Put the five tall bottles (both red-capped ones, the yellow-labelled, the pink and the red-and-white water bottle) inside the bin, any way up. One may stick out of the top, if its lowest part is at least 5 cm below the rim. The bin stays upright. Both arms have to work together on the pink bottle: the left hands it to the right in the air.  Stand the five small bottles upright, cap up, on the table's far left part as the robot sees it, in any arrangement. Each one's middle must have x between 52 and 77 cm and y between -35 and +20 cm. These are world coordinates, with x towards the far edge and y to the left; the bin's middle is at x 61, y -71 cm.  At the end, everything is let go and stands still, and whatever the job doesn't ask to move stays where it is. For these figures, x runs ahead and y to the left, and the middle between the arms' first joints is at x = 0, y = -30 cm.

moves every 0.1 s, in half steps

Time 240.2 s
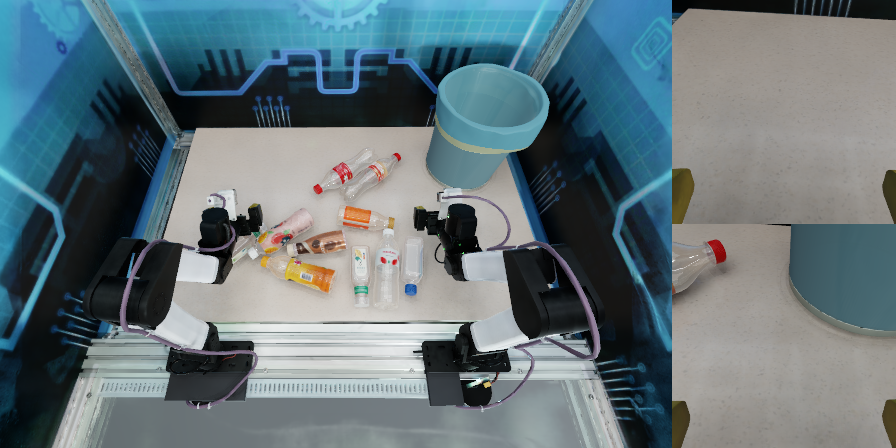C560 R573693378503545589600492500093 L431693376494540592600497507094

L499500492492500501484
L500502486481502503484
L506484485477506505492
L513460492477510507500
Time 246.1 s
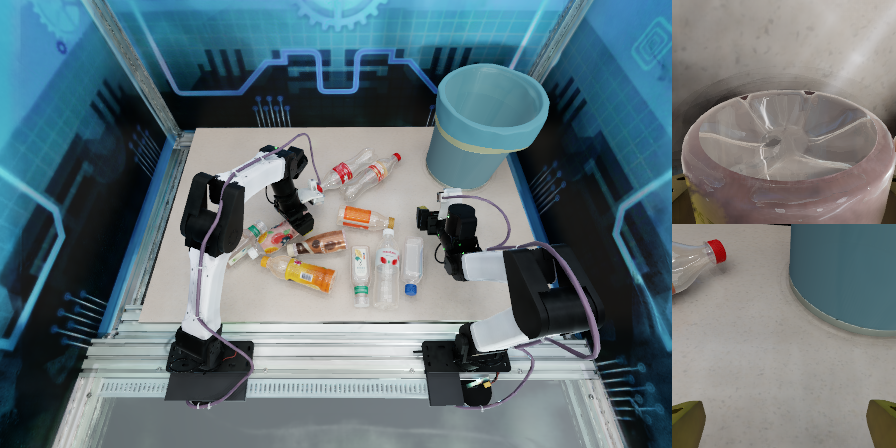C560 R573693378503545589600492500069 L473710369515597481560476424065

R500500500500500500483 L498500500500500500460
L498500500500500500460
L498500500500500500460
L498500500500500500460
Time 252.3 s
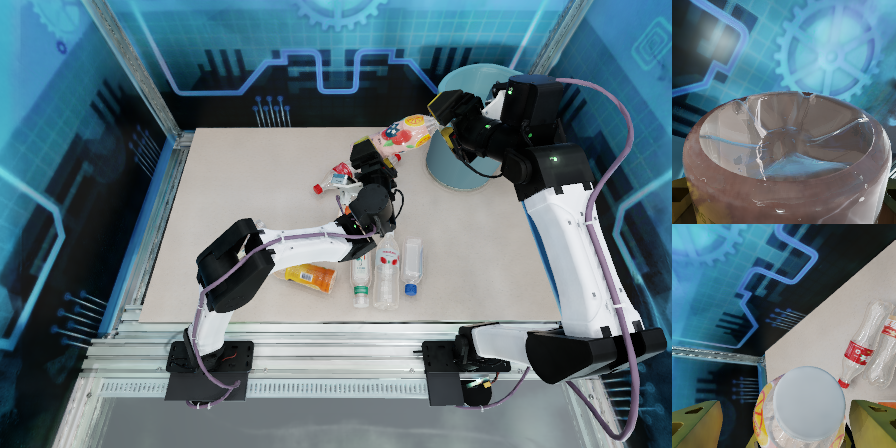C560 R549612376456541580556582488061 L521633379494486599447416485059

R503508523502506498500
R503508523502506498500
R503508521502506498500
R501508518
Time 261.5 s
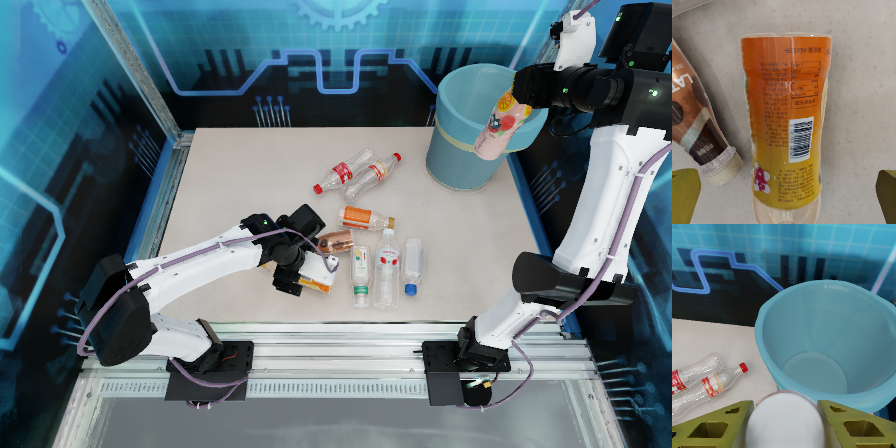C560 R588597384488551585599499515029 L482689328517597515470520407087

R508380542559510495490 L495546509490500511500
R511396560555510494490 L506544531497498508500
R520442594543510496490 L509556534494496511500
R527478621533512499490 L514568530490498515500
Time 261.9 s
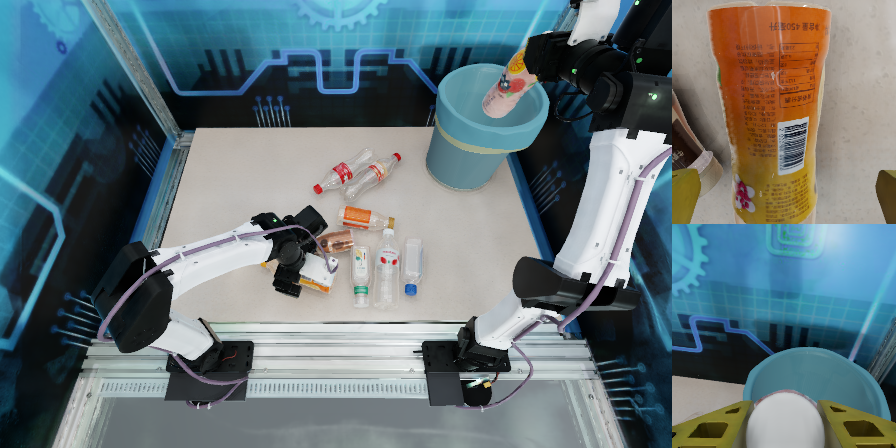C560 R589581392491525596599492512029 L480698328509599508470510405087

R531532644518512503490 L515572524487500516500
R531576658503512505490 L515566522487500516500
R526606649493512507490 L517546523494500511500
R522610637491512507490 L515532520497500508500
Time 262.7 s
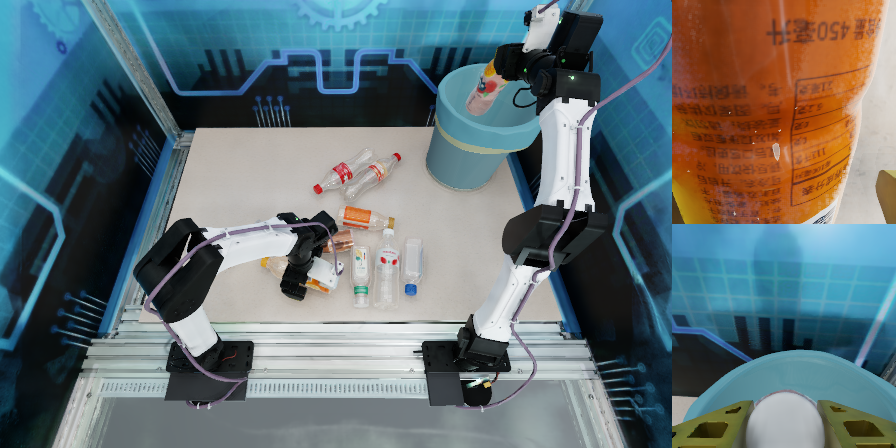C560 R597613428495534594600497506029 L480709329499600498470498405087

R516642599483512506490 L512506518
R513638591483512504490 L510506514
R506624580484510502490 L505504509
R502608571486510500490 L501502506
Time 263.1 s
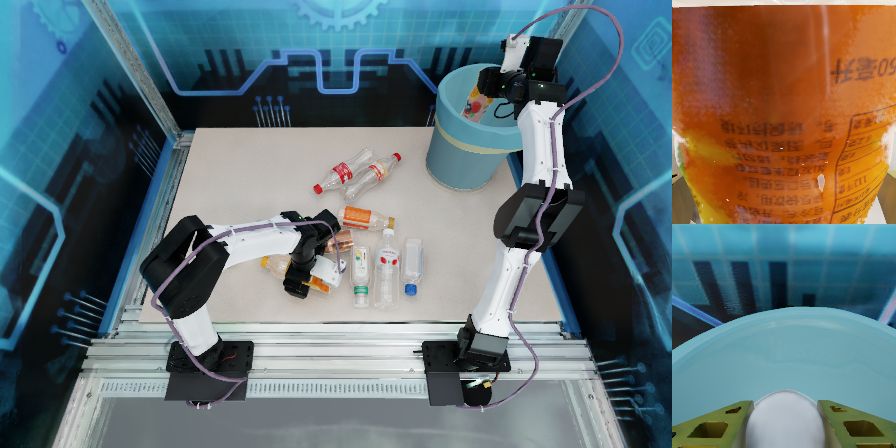C560 R599636441497546589600500504029 L482710331500600499470499405087

R493596562488508498490 L499500504
R486600553486506500490
R483598544484504500490
R482596540484504500490
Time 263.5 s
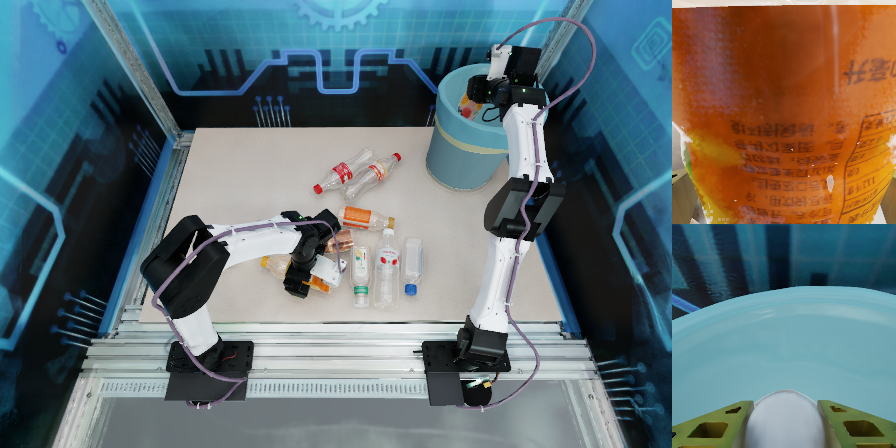C560 R598648449497549587600500504029 L482710331499600499470499405087

R486588528486504500490
R489578519488504500490
R493564509488506500490
R493562505488506500490
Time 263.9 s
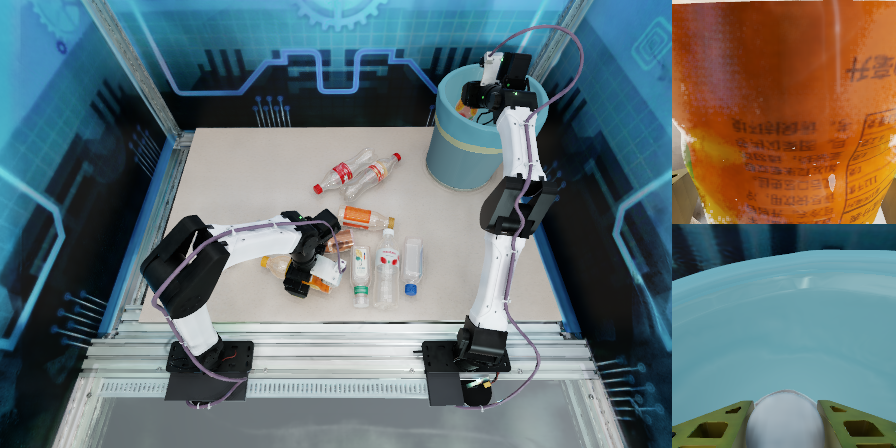C560 R597654450496552585600500504029 L482710331499600499470499405087

R493556507490506499490
R493552507492506499490
R495536509496506499490
R495526509
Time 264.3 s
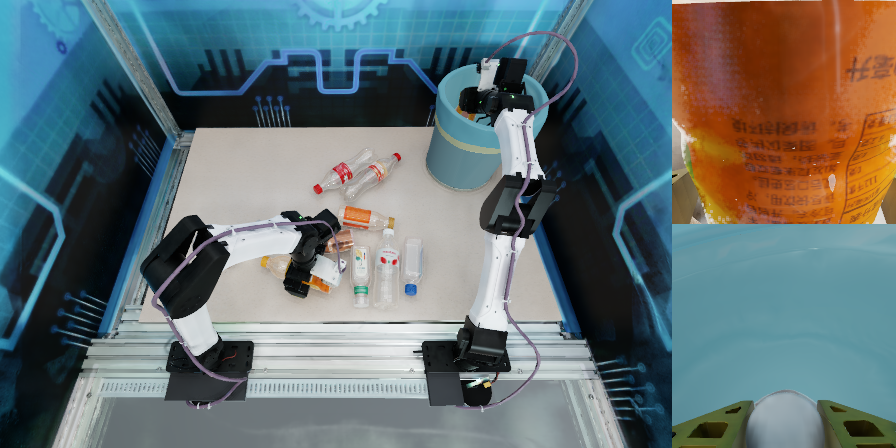C560 R597659450496556583600501504029 L482710331499600499470499405087

R495518509
R495518509
R495518507
R497512506
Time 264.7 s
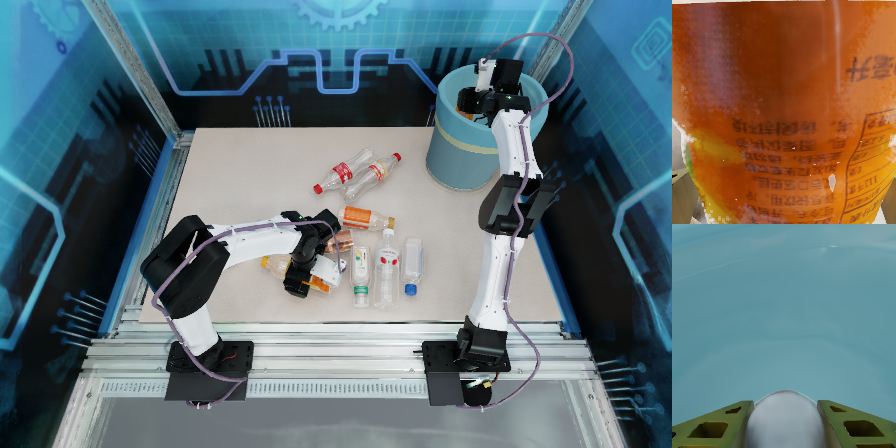C560 R596659451498555583600500502029 L482710331499600499470499405087

R499510504
R504512503
R502512500
R502514500
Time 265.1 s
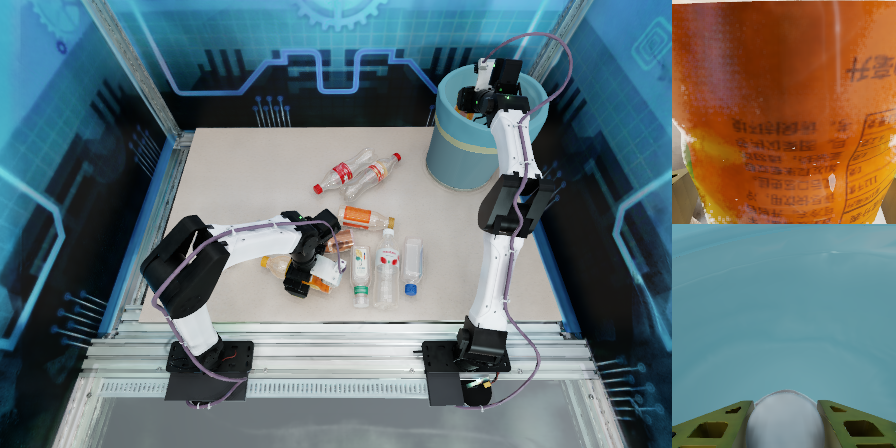C560 R596659451499555584600500501029 L482710331499600499470499405087

R500514500
R500510500
R500506500
hold
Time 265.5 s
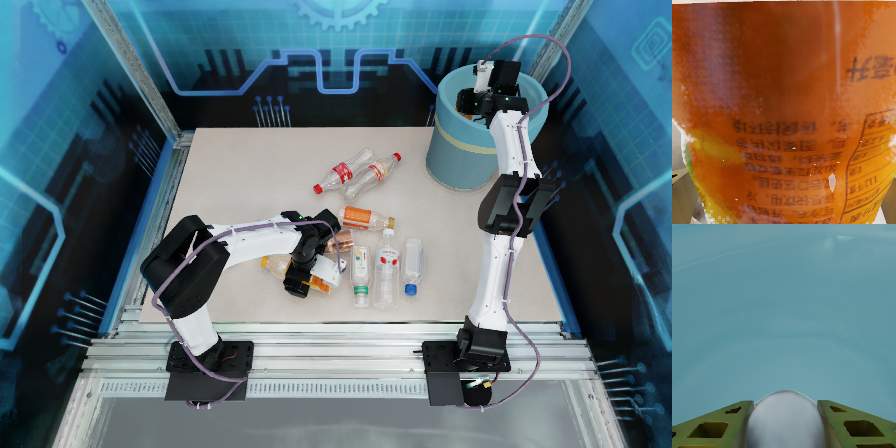C560 R596661451499556583600500501029 L482710331499600499470499405087

hold
hold
hold
R500498500500498500526 L500500500500500500460
R500500500500498500526 L500500500500500500460
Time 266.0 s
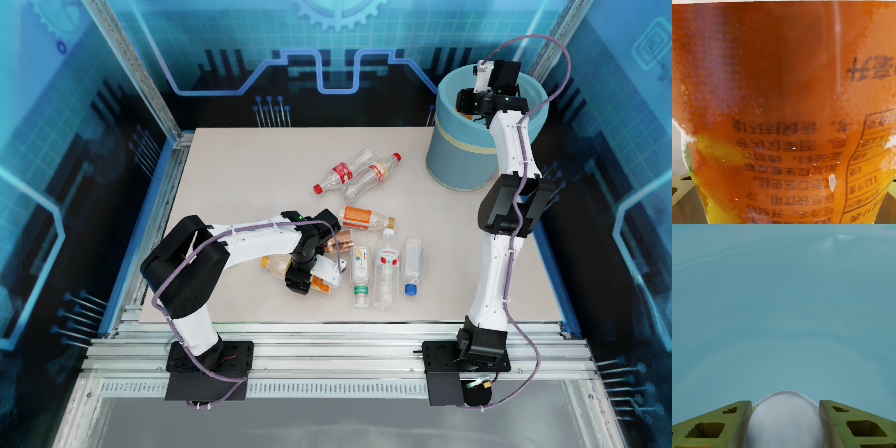C560 R596661451499556583600500501042 L482710331499600499470499405062

R500498500500498500523 L500500500500500500460
L500500500500500500460
L500500500500500500460
L500500500500500500460
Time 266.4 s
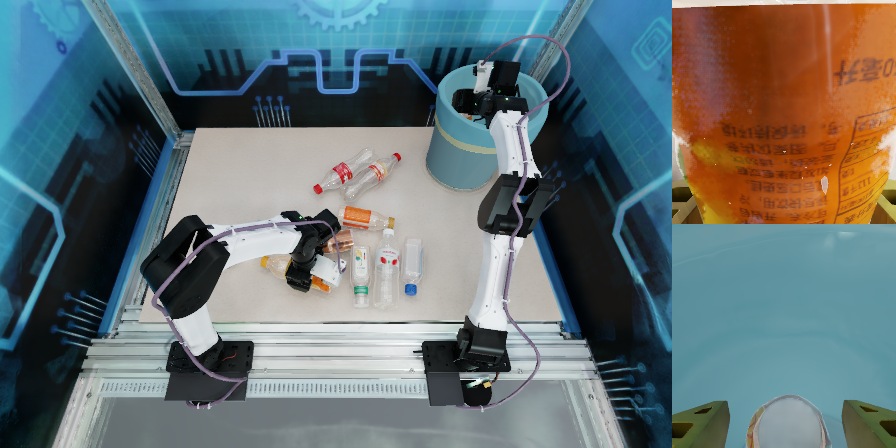C560 R596661451499556583600500501054 L482710331499600499470499405054

R502496500
R501490494498500500500 L493488495498498502490
R500484488496500501500 L487478490495498505490
R500458476497500504500 L492450503503490505490
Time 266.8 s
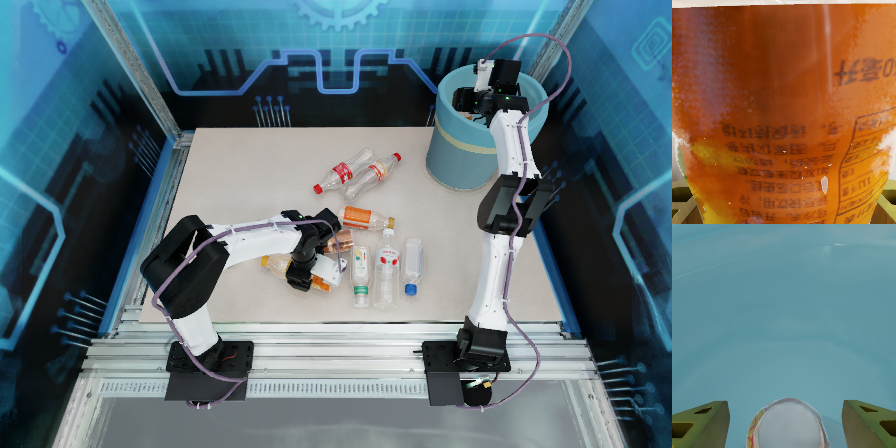C560 R596660451499555583600500501054 L482709331499600500470499405054

R501438466497502506500 L496426516510482503490
R504406444500508514500 L514402557532458491490
R505366426506514525500 L529386591554438478490
R496354402505518537500 L548372624571412458490
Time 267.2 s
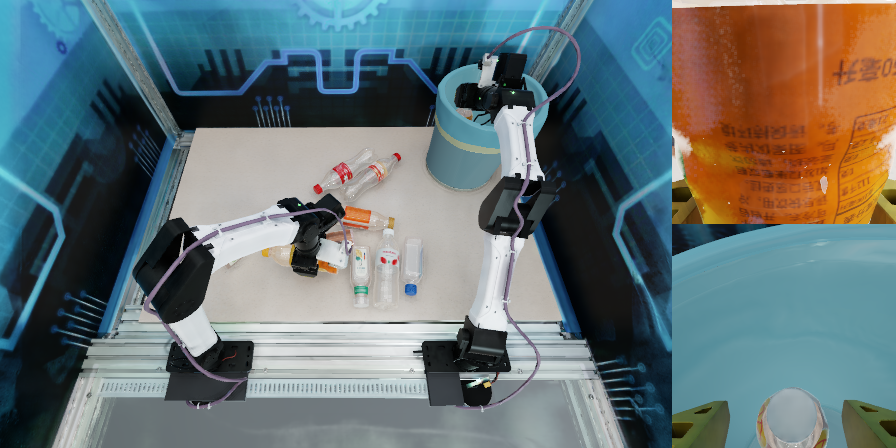C560 R596653447499556583600505498054 L486697340502599515488515402054

R485344385504520543500 L567366649582394439490
R453358366498518552500 L586364654583386419490
R424388355492514557500 L597360650583384403490
R403420346483512560500 L600356632575390390490
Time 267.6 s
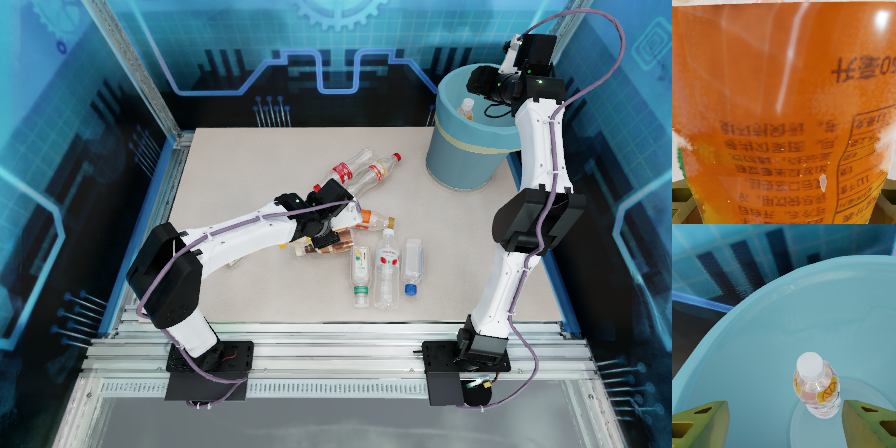C560 R594635433497554584596523488054 L494685357510587548536541416054

R387432346481508562500 L597350622571394377490
R380440343483506562500 L589350610564400366490
R387442338483508562500 L580354601559406359490
R398444331485512562500 L571358583554414352490
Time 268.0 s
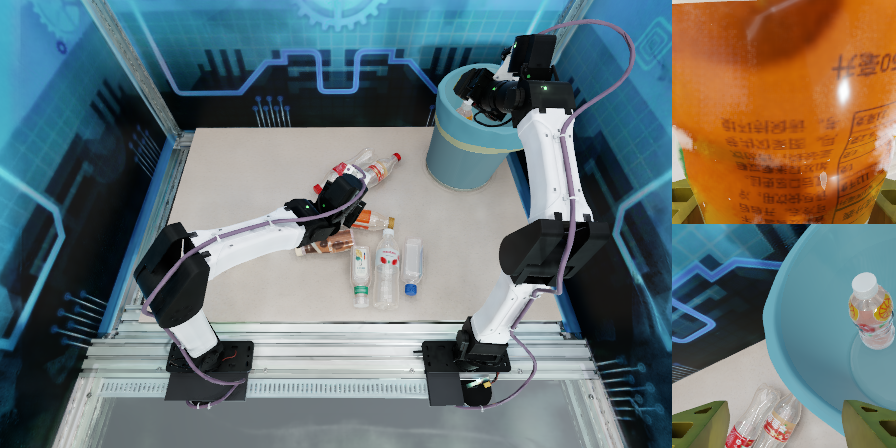C560 R576625410485558580584550480054 L508669373519557580590523462054

R402440330486512565500 L560352572553422348490
R408448327488514567500 L548348558550430342490
R415452326487514571500 L537346548549436335490
R424464331487514571500 L523352536547444331490
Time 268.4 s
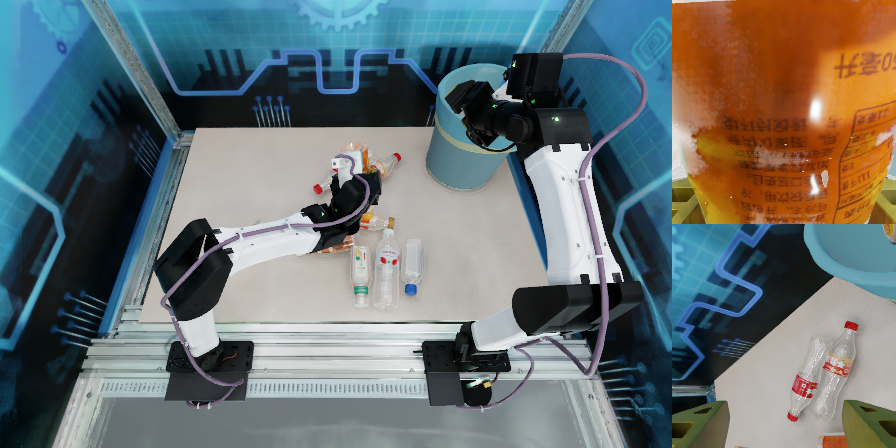C560 R562617386473555579565571473054 L516656381518528594594465493054

R433470340490512569500 L515360524545452331490
R451484369492508555500 L502372510544462329490
R463490395496504542500 L495380503542468326490
R479492438498502526500 L487392494542476328490
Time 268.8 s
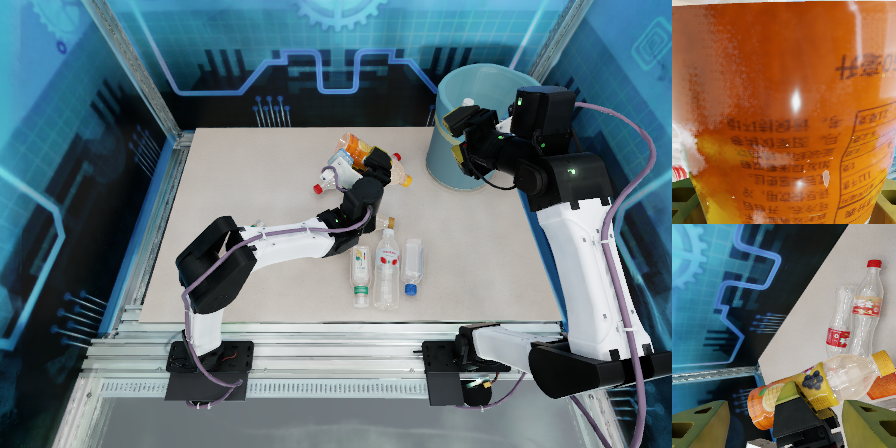C560 R555615367465550579544583467054 L520645383508501600548412497054

R485496463500498512500 L482404487539480330490
R491494480503496507500 L479424481537488344490
R491494480503496505500 L477438478536492356490
R491494480503496505500 L485458482528496391490
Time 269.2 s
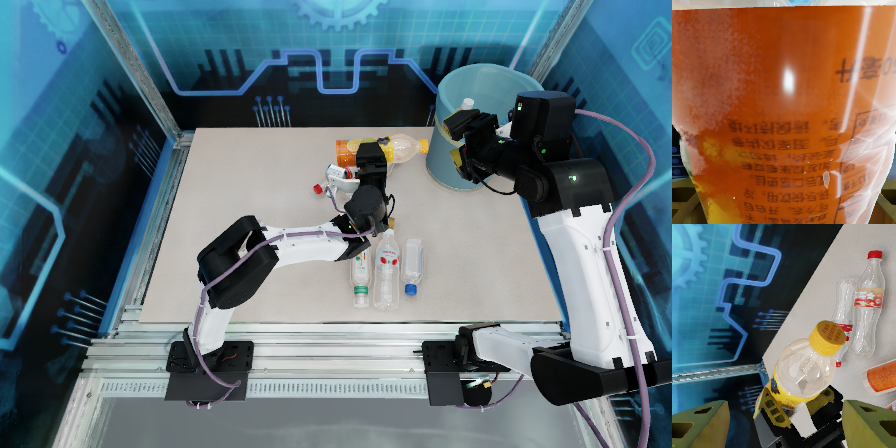C560 R555615366464550579542584466054 L519638382496486599491401486054

R491492480503496505500 L490474486519498424490
R492492483503496505500 L494480489513500451490
R496488487504498503500 L495480491511502469490
R497492492 L497482492509502479490
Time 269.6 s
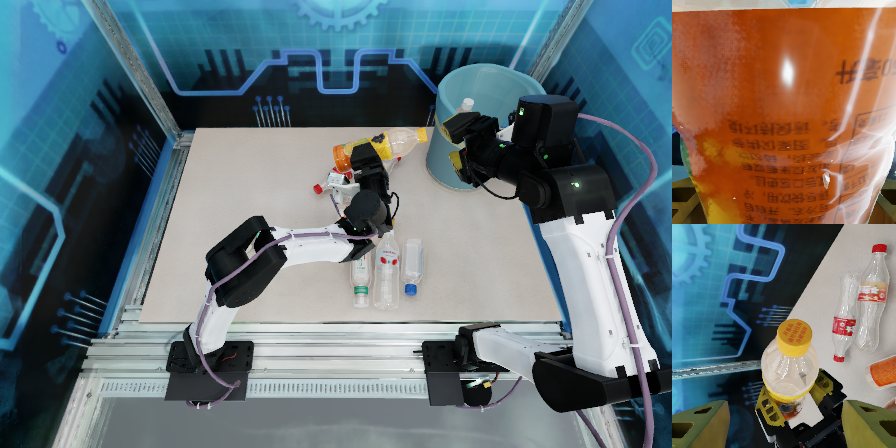C560 R554614364462548579541585467054 L518637382490482598465409479054

L499484492508502485490
L501488494506502487490
L501488494506502489490
L501492494505502491490
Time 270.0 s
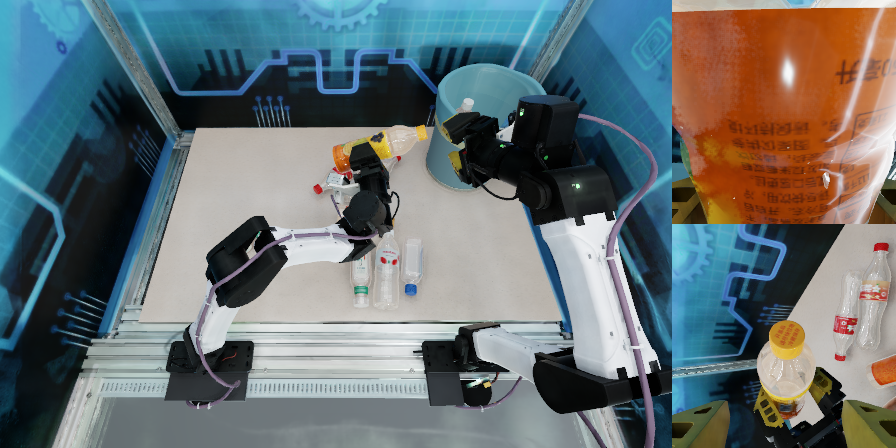C560 R553614364462548579541585468054 L518636381489480597461411478054

L501494496503502494490
L500496498
hold
hold
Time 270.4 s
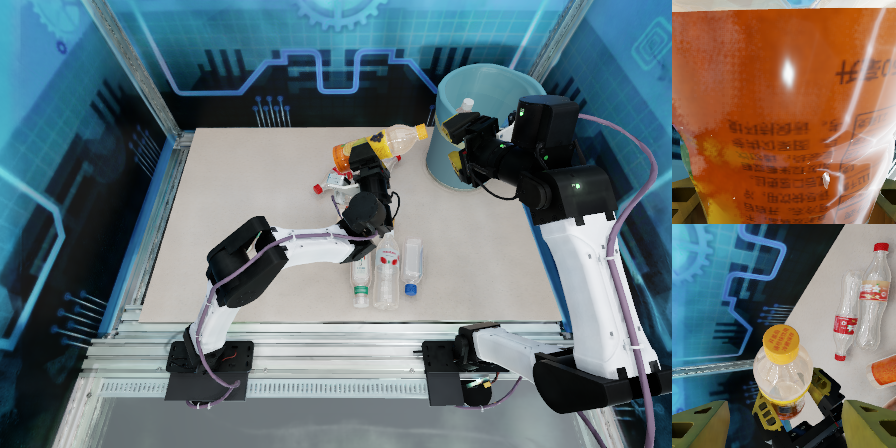C560 R553614364462548579541585468054 L518635381489479597459412477054

hold
R495500521504500501507
R488498543508500503507
R473516571506498503500
R462538595
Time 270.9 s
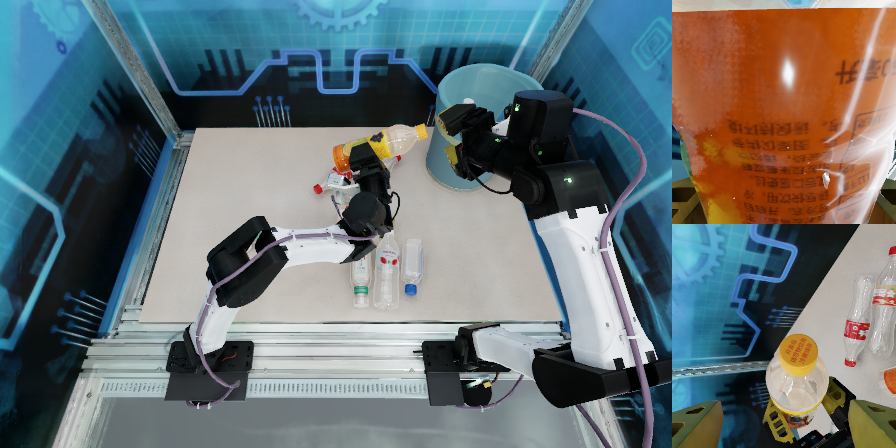C560 R551614369460545580540587471060 L518635381489479597459412477054

R460554591
R467552576498502500500
R481536550498502498500
R493522535498504498500
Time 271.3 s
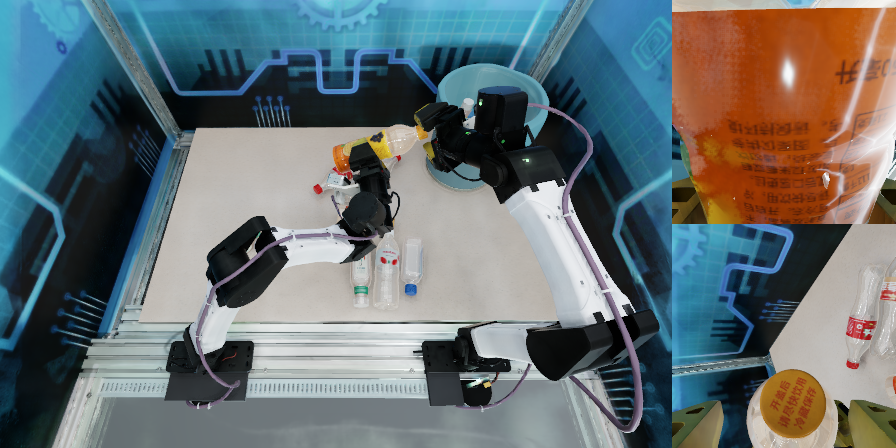C560 R544622378457547577541586470060 L518635381489479597459412477054

R502516525498506498500
R505512519498506498500
R506510515498506498500
R506512515499506496500
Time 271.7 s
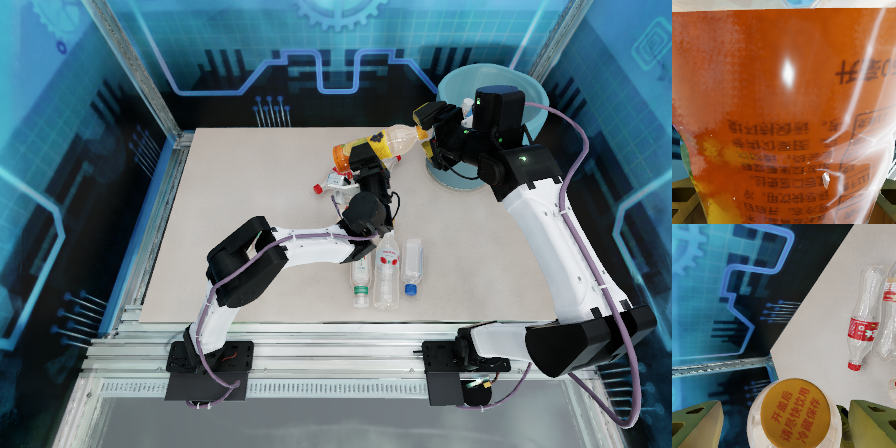C560 R544622379457547577541586470060 L518635381489480597459412477054

R506512515499506496500
R506512515499506496500
R506510513498506498500
R505506507
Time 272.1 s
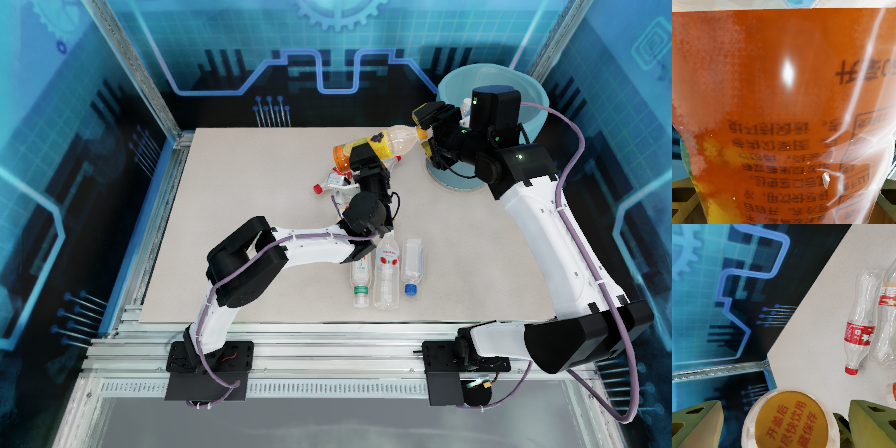C560 R544624381459548577541586468060 L518635381489480597459411477054

R504500503
hold
hold
hold
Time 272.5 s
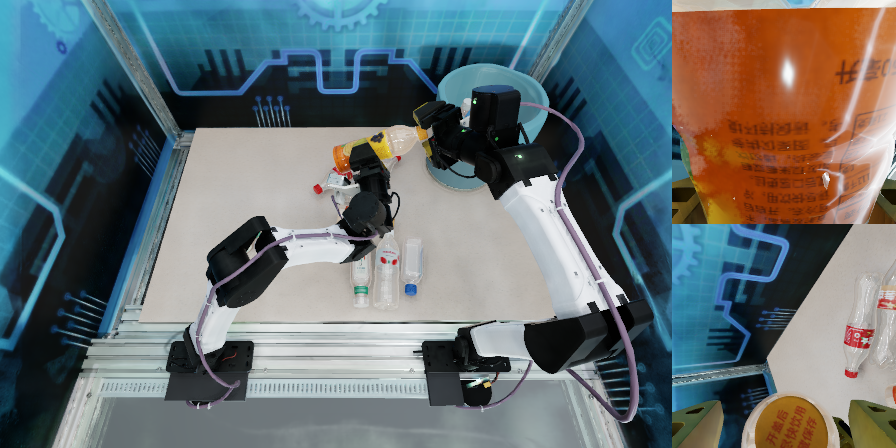C560 R545624381460548578541585468060 L518635381489480597460411477054

hold
R500500498500498500460
R498500500500498500460
R498500500500498500460
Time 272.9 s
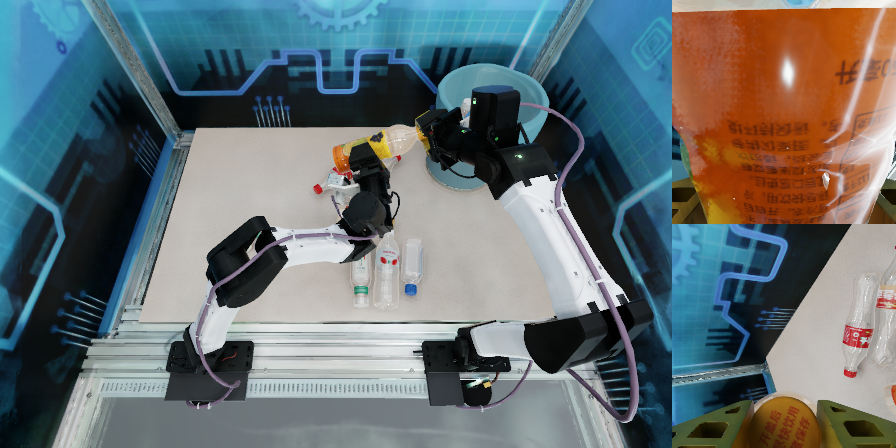C560 R545624381460549578541585468029 L518635381489480597459412477054

R498498500500498500472
R498498500500498500472
R498498500500498500472
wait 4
L502500500500500500530
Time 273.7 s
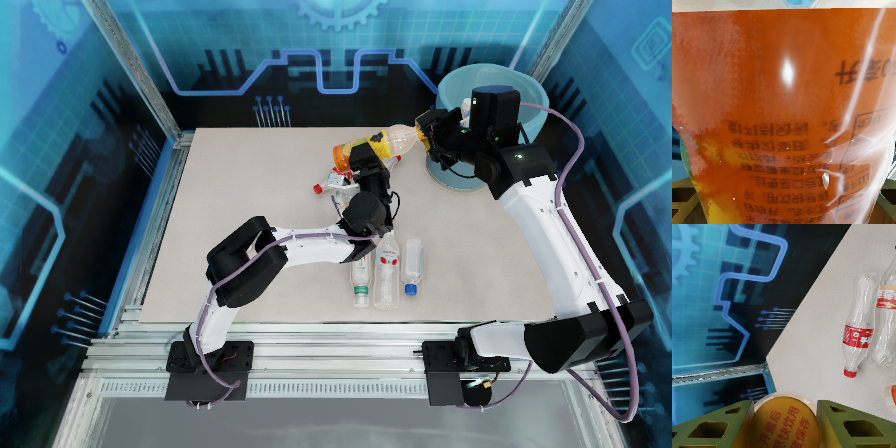C560 R545624381460549578541585468029 L518635381489480597459412477056

L502500500500500500530
L502500500500500500525
R500496498
R501492496
